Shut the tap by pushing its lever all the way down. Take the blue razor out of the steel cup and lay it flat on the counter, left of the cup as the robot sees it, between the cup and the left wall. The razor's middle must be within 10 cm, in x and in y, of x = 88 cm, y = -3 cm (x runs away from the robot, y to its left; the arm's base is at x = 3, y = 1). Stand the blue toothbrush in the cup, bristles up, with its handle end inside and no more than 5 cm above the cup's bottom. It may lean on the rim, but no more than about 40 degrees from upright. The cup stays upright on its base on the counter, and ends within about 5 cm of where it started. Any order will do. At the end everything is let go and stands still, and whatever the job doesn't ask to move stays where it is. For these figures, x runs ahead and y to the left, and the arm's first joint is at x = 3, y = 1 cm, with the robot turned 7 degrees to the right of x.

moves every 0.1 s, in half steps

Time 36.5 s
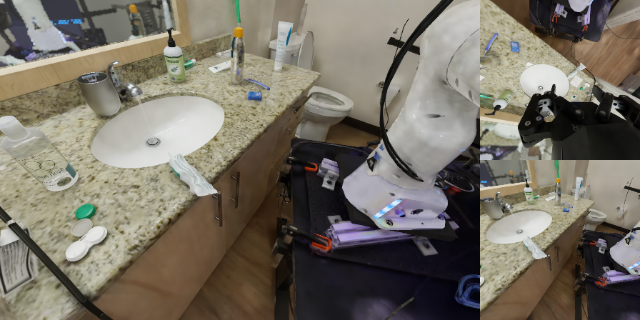C546 R494498363491596474499474403084e603437322

R481510508503504501460
R461520517504508499460
R424538531510516501460
R395550541513524498460
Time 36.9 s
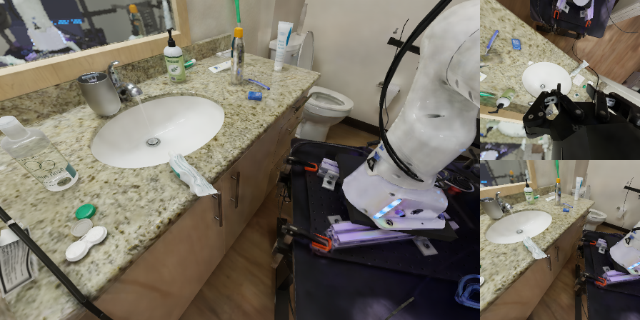C546 R488501366489597477496477403057e600437322

R370560550516530499460
R353562557516532499460
R345562562517534501460
R340560566517534501467
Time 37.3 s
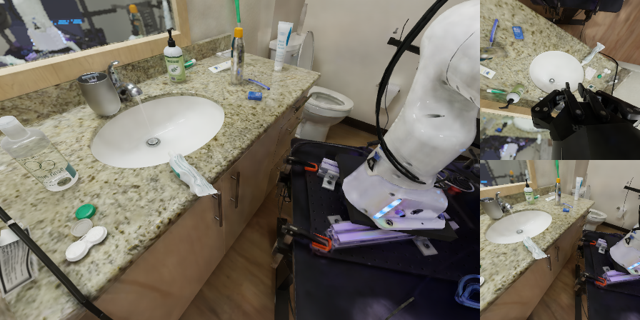C546 R469511373485598487481485403018e584436325

R338558564517536501477
R337558565517536503487
R338558567518536505500
R338560567518536505500
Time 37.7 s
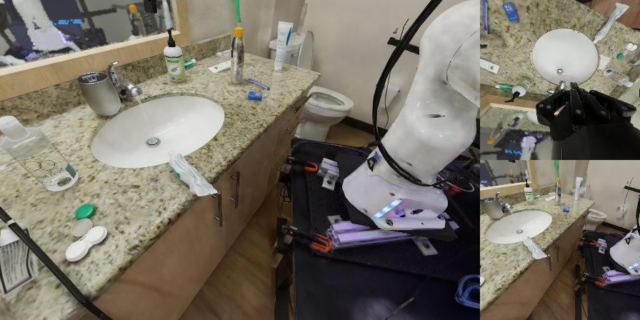C546 R448521382481598498465492407000e565439328

R339564568516534506500
R337566569516534506500
R338572571517534508500
R340576570517532508500
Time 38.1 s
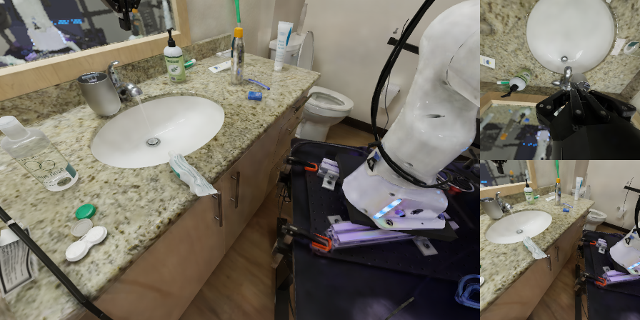C546 R427532391478597509451497413000e546448331

R354580566513524506500
R366580562509514503500
R394566554506508501500
R414554547501506502500
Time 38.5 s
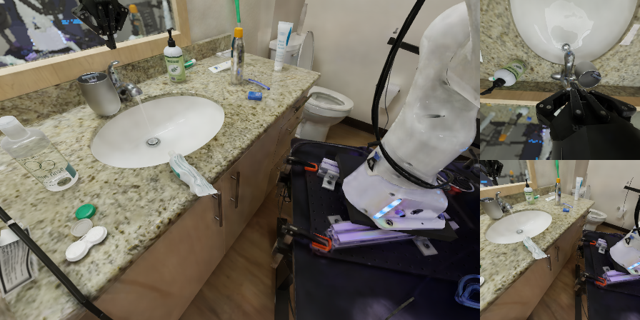C546 R411545397478596515445500416000e530461334

R441530534
R463510520
R478496510
R487490502
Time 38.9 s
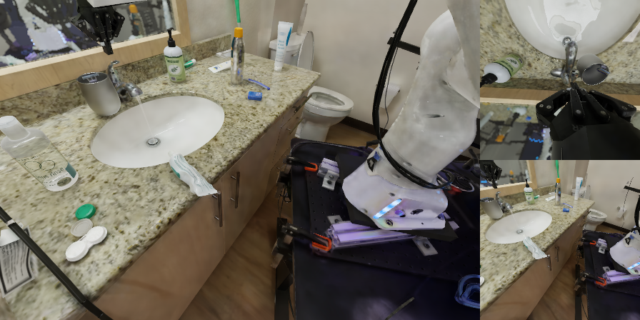C546 R405548401477596516445501417000e525467336

R493490500
R494494499
R496498501
R496502501
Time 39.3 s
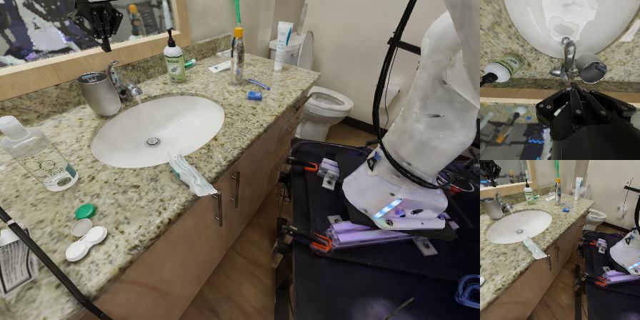C546 R405547401477596515444500417000e525468336

R496504501
hold
hold
hold
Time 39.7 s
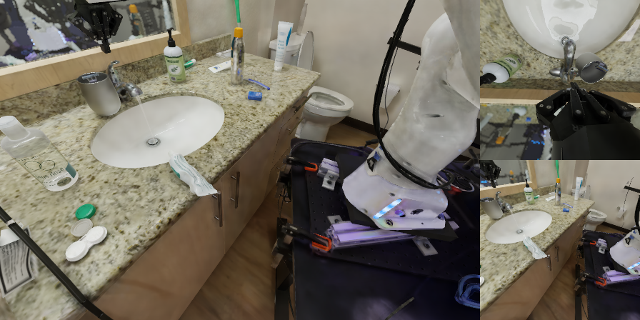C546 R404548401477596515444499417000e524469337

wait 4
R504514499
R506530501
R511538498
R512540497
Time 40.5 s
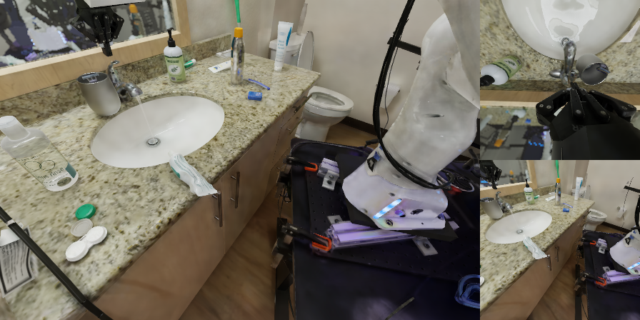C546 R405551401478597514444500417000e524469337

R514536493
R517530489
R520526487
R527526482
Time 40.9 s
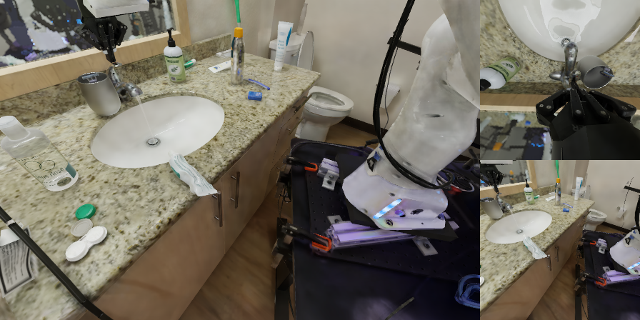C546 R405554401478596515443499418000e524469337

R527522482
R524514482
R521510484
R519508485
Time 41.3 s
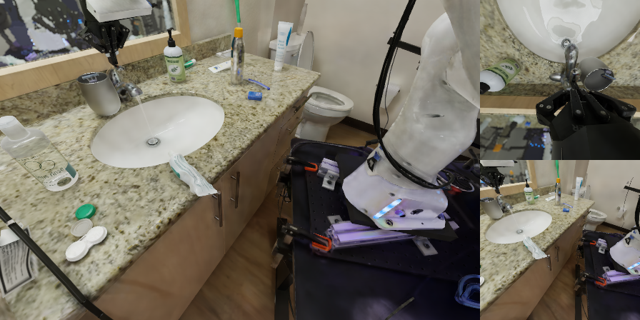C546 R406556400477596515443499418000e525468337

R518508483
R518508483
R517508486
R517510489
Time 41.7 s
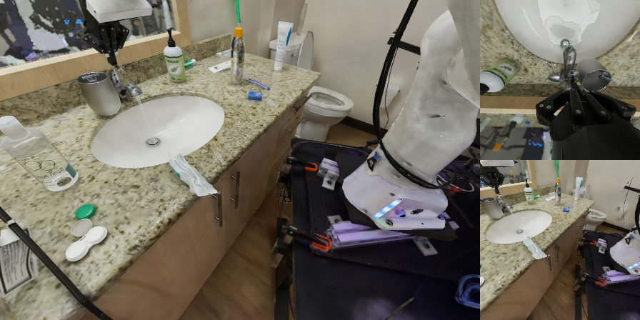C546 R407555399476596515444499417000e525467336

R515510497
R513510501
R509512503
R508512504
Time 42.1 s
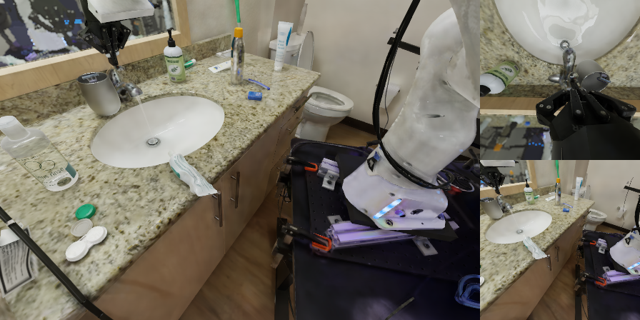C546 R408555398476596515444498417000e526465335

R506512506
R505512504
R505512504
R505512504
R505512504
R505512504
R505512504
R505512504
R505512504
R504494502501502497540
R502474499501504497540
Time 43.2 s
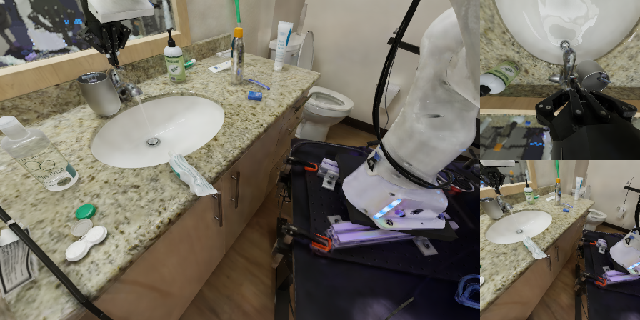C546 R408555398476596515444499417008e526465335

R496456486497516495540
R486434471494528494540
R464422445493544493539
R446420426493552493530
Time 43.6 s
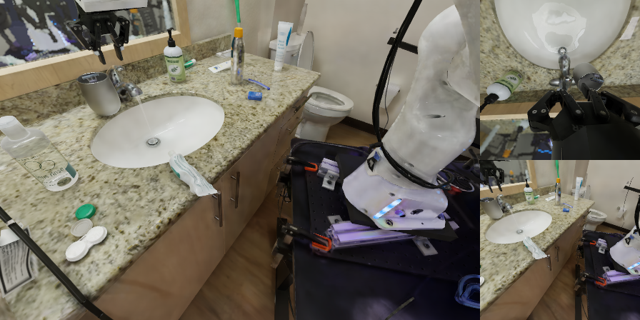C546 R409551392483598513433498426044e526465332

R438446424496552493521
R432476434500548493511
R441506462504538495500
R448524484505528497500
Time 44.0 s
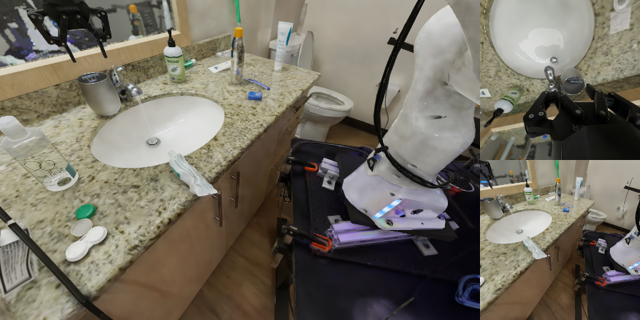C546 R404548380490599511419498442060e522469329

R459516503506518498500
R467500512506510501500
R473484513506506501500
R475476509505506504500
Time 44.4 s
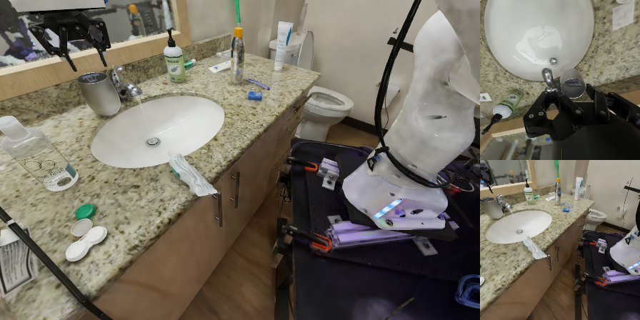C546 R403552380492599513416500445060e519473328

R476476507504504502500
R476478507504504502500
R476478507
R474478508503502505500
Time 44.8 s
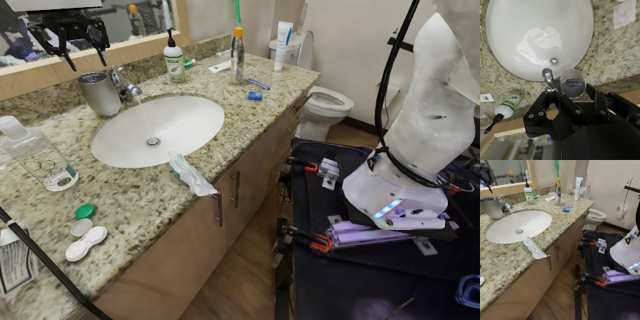C546 R402552380493599513415501447060e519474329

R477476505503500505500
R483478504
R491484501
R496492498
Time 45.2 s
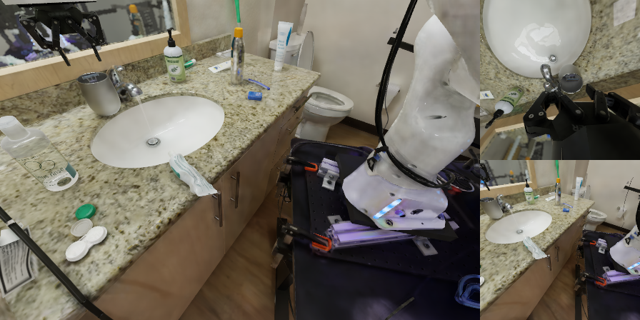C546 R400549381491598515415500447060e518476329

hold
hold
R502502496
hold
hold
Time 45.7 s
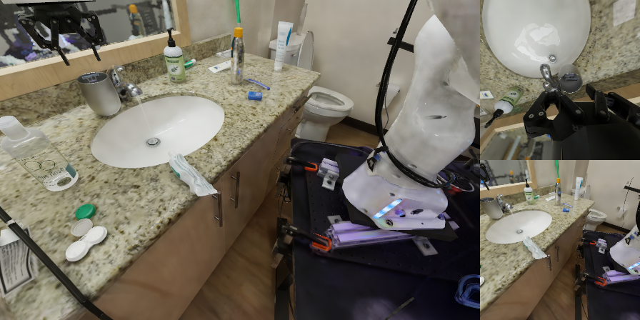C546 R400549380491598515415500447060e518476329

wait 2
R502516499
R499528498500496500500
R499538498
R497534499
R497532502499494503500
